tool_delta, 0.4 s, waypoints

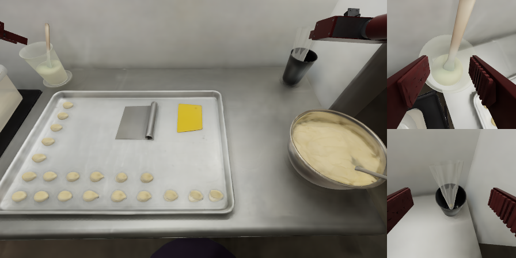R 409 289 549, 11 54 84, 99 0 -12, 88. L -603 341 614, 31 75 59, 93 -13 -33, 44. Base. Head 0 54. Camera 534, 0 82 58, 100 0 0

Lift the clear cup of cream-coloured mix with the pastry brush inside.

R500500500500500500501 L502454502497502500499
